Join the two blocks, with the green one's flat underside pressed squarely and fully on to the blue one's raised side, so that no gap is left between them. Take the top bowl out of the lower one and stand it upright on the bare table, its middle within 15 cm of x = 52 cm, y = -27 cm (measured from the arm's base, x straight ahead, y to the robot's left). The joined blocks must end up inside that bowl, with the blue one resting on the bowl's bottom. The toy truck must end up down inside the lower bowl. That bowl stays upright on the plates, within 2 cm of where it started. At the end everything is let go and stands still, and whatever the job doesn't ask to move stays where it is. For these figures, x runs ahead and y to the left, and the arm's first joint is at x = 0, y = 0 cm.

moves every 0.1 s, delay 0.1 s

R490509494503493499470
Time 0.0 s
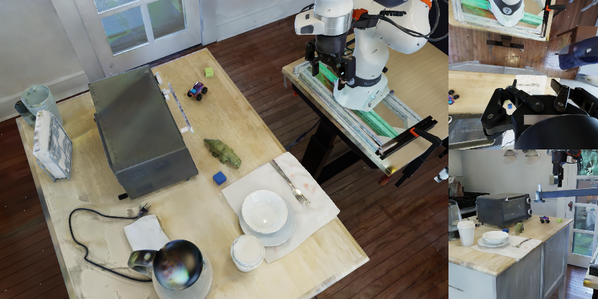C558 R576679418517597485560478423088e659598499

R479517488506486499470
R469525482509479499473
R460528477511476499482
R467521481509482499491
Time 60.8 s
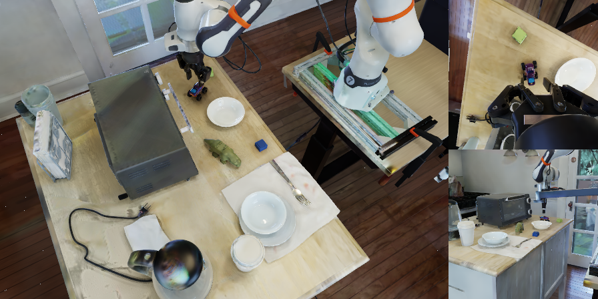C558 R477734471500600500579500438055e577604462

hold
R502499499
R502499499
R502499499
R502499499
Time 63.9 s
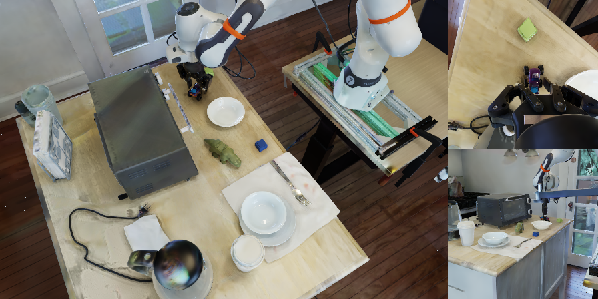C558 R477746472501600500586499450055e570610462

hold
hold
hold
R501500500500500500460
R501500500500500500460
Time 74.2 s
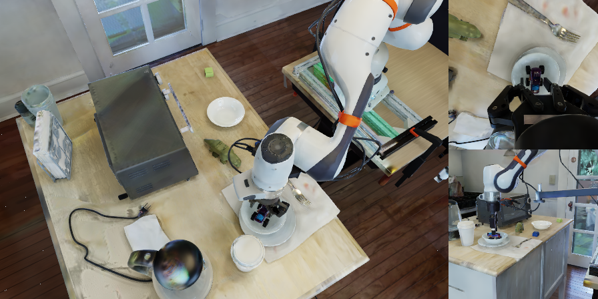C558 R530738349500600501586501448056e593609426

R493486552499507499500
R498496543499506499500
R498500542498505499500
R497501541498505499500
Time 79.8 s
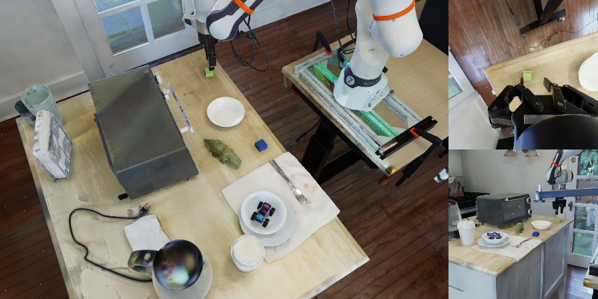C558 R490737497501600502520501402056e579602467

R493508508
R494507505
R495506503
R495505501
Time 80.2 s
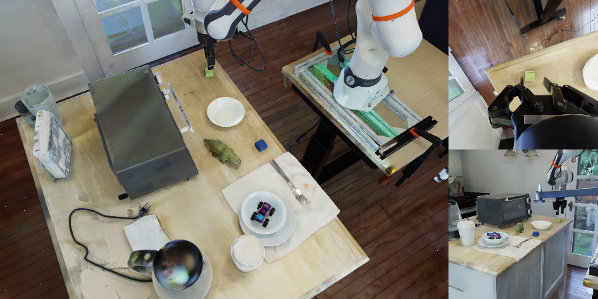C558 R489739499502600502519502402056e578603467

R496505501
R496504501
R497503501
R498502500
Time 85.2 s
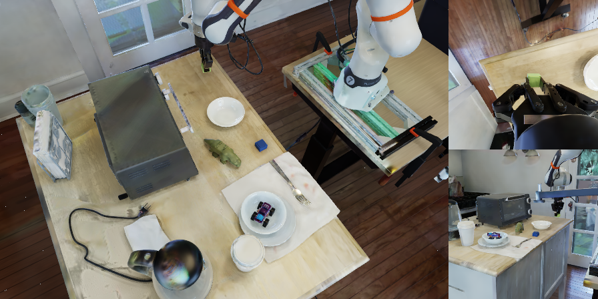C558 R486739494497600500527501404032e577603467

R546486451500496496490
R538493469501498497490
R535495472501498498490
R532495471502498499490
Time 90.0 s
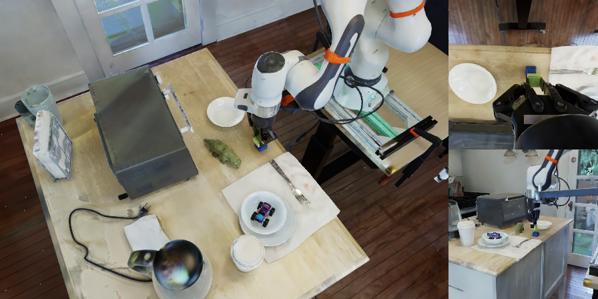C558 R533740410500600499552499415031e603592453

hold
hold
hold
R503502501
R504504502
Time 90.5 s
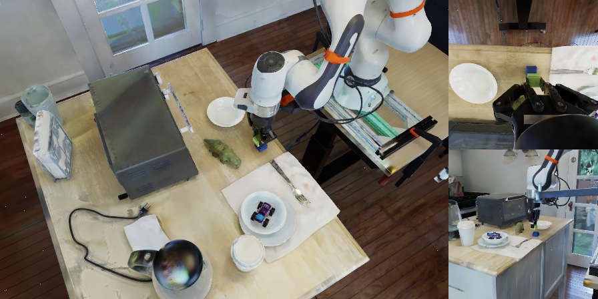C558 R533740411500600500552500415031e603592453

R506506503
R506507504
R506508503
R506508503
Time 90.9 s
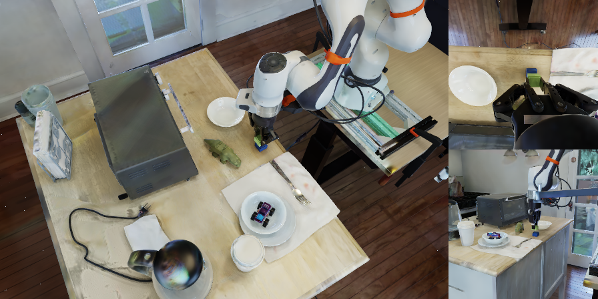C558 R534741412500600500552500415031e603592453

R504507502
R502505501
R501504500
R500503499
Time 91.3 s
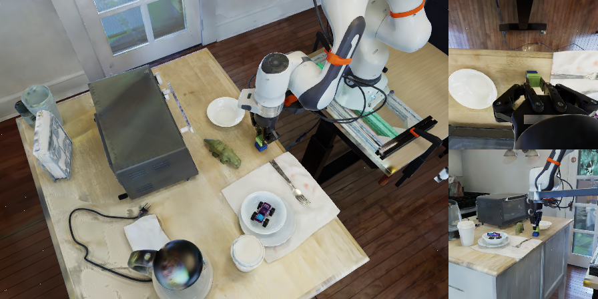C558 R536743413500600500552500415031e603592453

R499503499
R499503499
R499503499
R499502499
R499501498
R499500498
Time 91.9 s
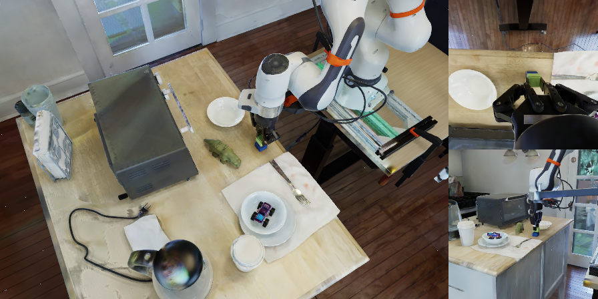C558 R536743413500600500552500415031e602592453

R499500498
R499500498
R499500498
hold
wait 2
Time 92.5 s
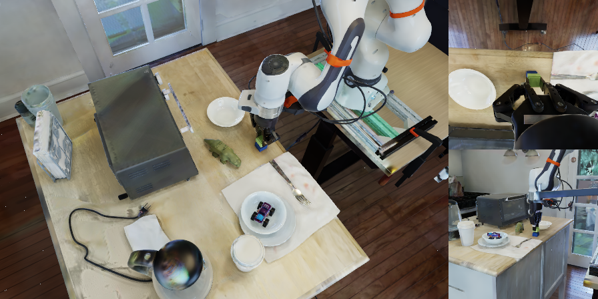C558 R536743412500600500552500415031e602592453

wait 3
R500501501
R500503501
R500505501
R499506501
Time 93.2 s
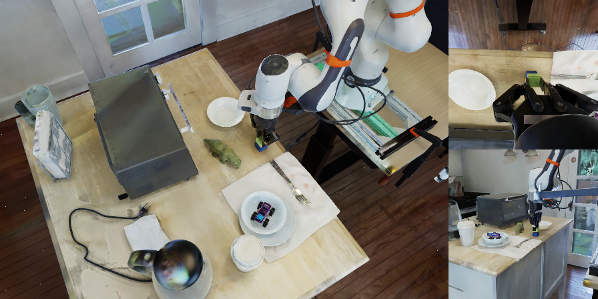C558 R536744412500600500552500415031e602592452

R499506500
R499507500
R499507500
R499508500
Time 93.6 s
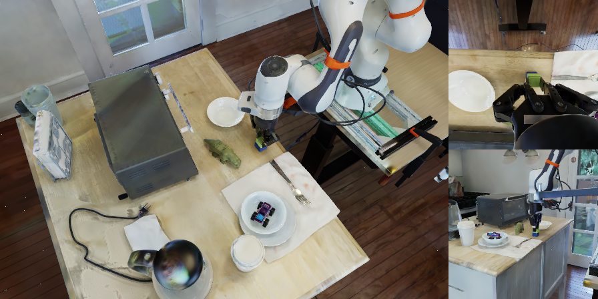C558 R536745412501600500552499414031e601593452

R499508500
R499508501
R500508501
R500508501
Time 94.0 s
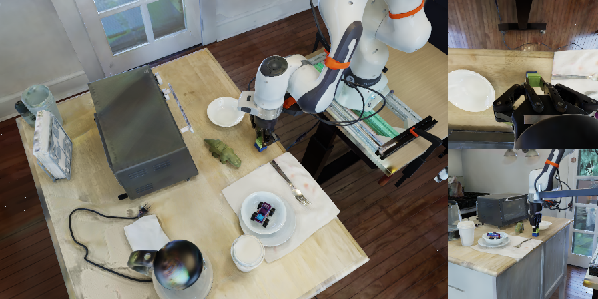C558 R536745412500600499552499414031e601593452

R500508501
R500508501
R501507501
R501504501
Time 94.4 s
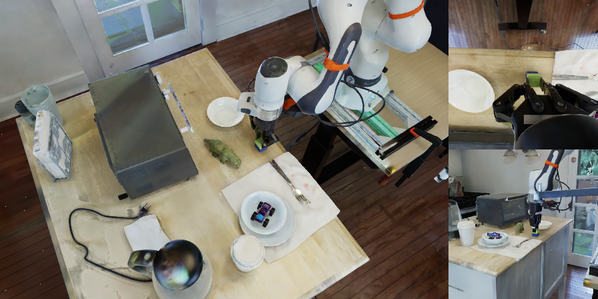C558 R535746412500600499552499415031e600593451

R500500500
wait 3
R500490500
R500480500
R500470500
R501461501
R502463502
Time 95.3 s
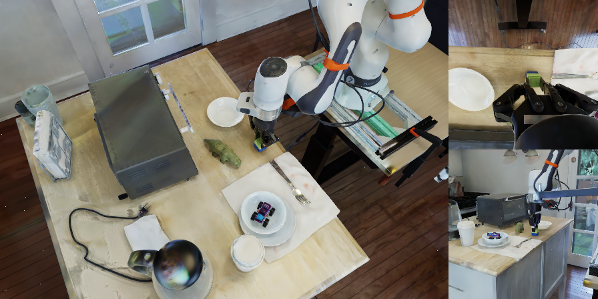C558 R535745412500600499552499415031e600593451

R503470504
R504478506
R505484507
R505486508
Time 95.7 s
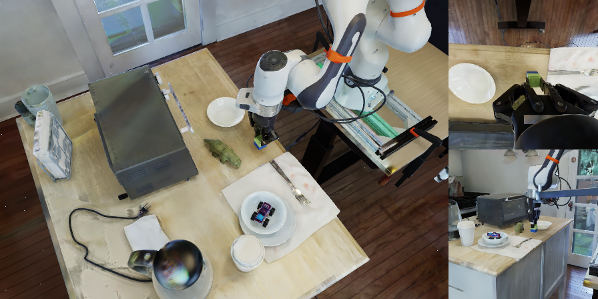C558 R534740410500600498553498415031e604591454

R505487508
R504487506
R504490503
R505494501
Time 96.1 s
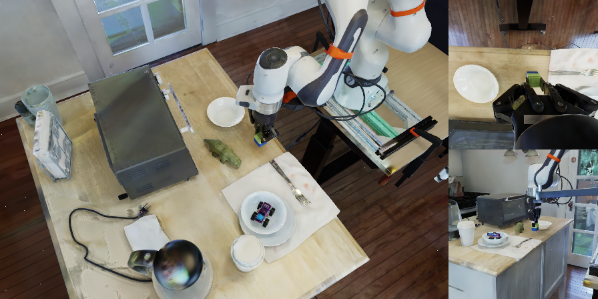C558 R534738412500600500552500415031e605591456

R504498500
R503501499
R501503499
R499503499
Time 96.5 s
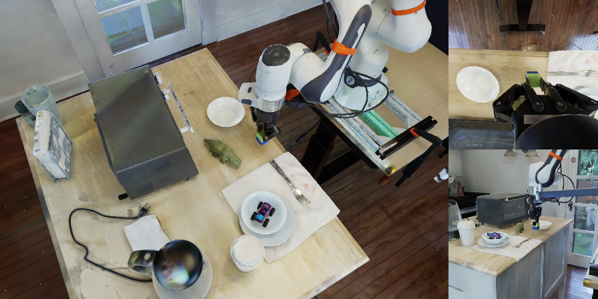C558 R536736412500600500552499415031e607590458

R498502499
R497502499
R497502499
R497502499
R497502499
R497502499
R497502499
R497501499
R497501499
R497500499
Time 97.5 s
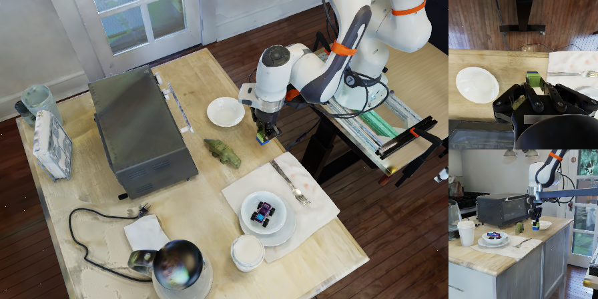C558 R536736412501600500552500415031e607590457

R498500499
hold
hold
hold
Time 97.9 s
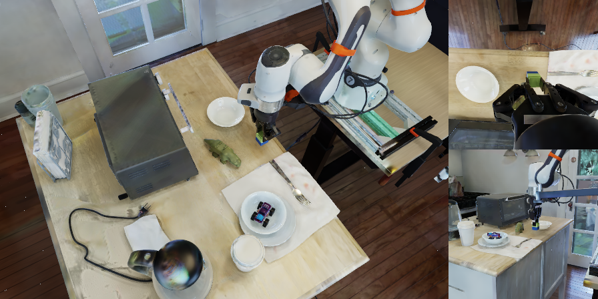C558 R535736412500600500552500415031e606590457

hold
R487487514
R475475528
R467475538
R467478543
R470484543
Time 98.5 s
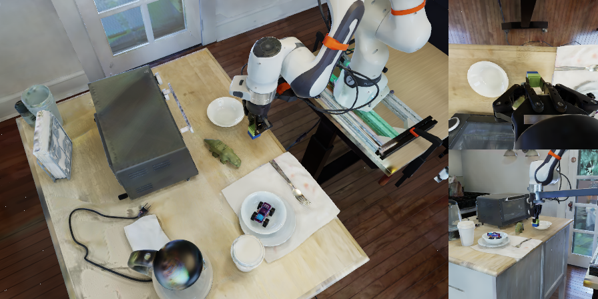C558 R527733418498600499551500414031e606590459

R482489530
R483493528
R481496528501498497490
R476498533501498497490
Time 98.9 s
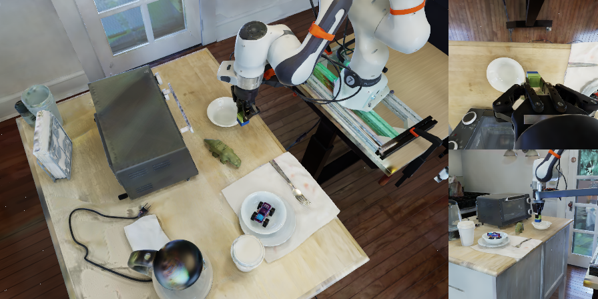C558 R519730429497600499551501414031e605590462

R480499527500499497490
R479504527500499497490
R478507526500499497490
R475510528499499496490
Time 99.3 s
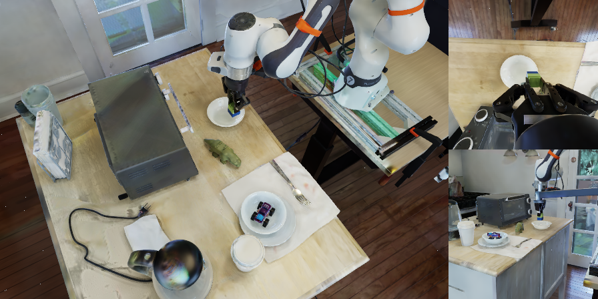C558 R511730438497600501552502414031e601591462

R481508521499500496490
R488517513499500497490
R495522504499500497490
R499525499498499497490
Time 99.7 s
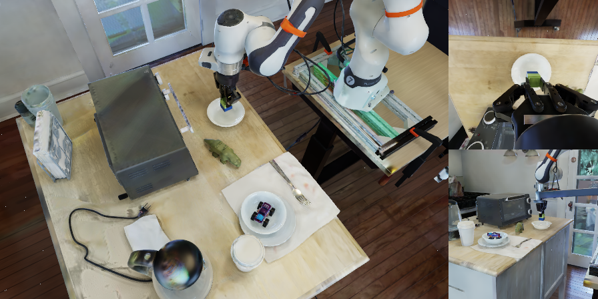C558 R505733445498600501551502414031e596593460

R498523498
R497520497
R497516497
R498513496
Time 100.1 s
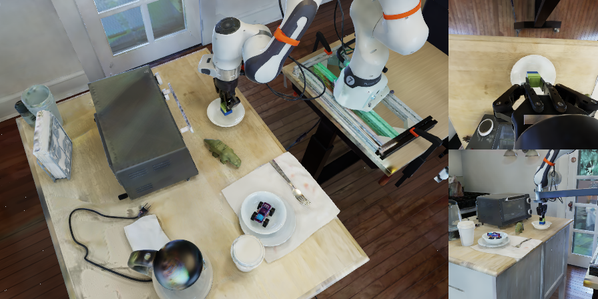C558 R505740446500600502552502415031e591596457

R498511496
R499511496
R499510496
R499510496
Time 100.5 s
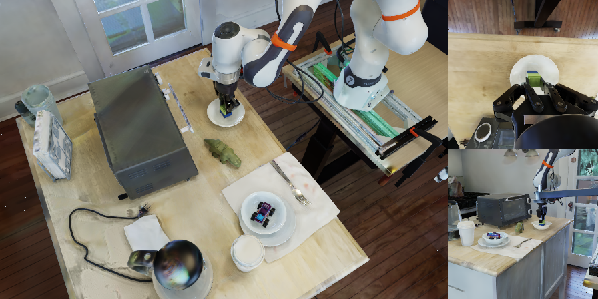C558 R505743446500600502552502415031e589597456

R499507496
R499504496
R499502496
R499501495
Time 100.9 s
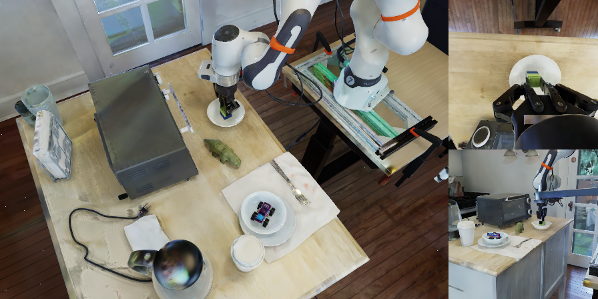C558 R505745446500600502552501415031e588598455

R499500497
R500500498
hold
hold
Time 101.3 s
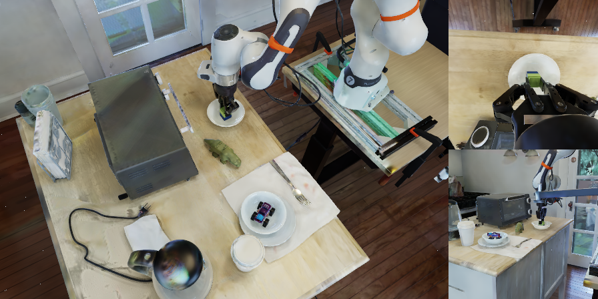C558 R505745445500600500552500415031e587598455

hold
hold
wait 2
R500500500501500500539
R500500500501500500539
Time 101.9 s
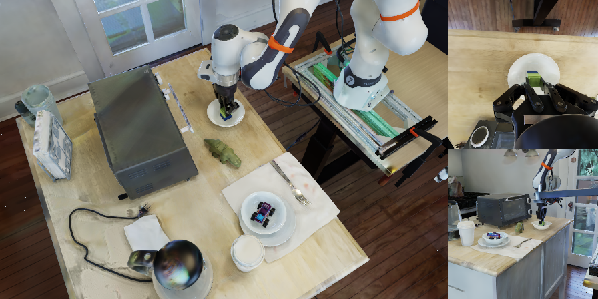C558 R505745445500600499552499415031e587598455

R500499500501500500539
R500499500501500500531
R500477500501500500522
R501455500501500500513
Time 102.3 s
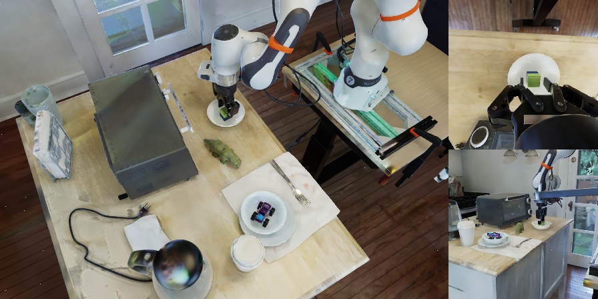C558 R505745445500600499552500415061e588598456

R502434501501501500505
R506419501
R510436502
R512459503
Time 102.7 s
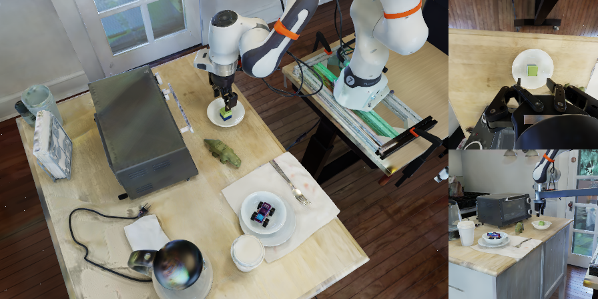C558 R502730444498600500553501415070e594594459

R513482504
R513496505502501497500
R513501505502501497500
R512500505502501497500
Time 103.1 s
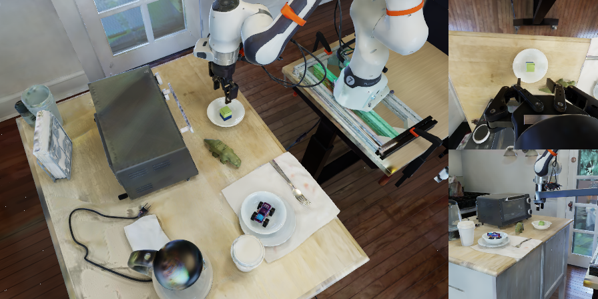C558 R502723444498600498552500415070e600591463

R509498503
R506496502
R503496501
R502496500
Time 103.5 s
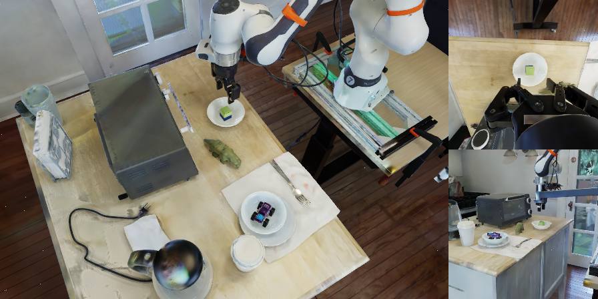C558 R505724445500600500552500414070e600591463

R501498500
hold
hold
hold
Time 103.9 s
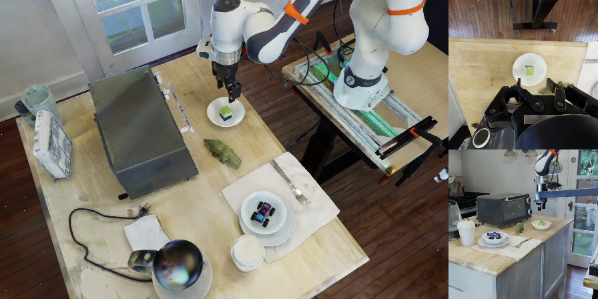C558 R505723445500600500552500414070e601591464

hold
hold
hold
hold
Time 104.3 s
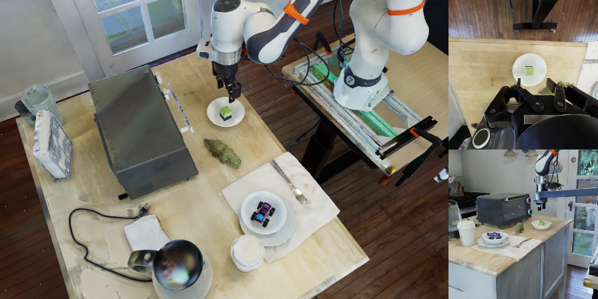C558 R505723445500600500552500414070e601591464

hold
hold
hold
hold
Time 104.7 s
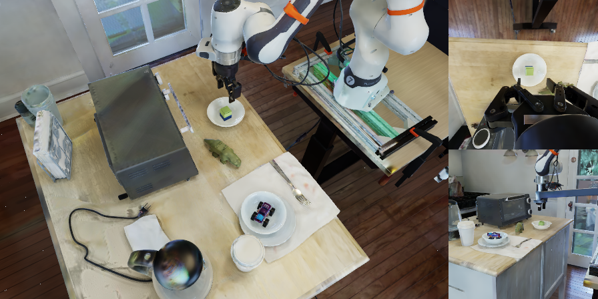C558 R505723445500600500552500414070e601591464

hold
hold
hold
hold
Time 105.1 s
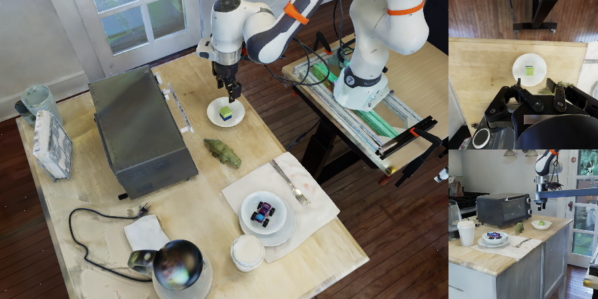C558 R505723445500600500552500414070e601591464

done
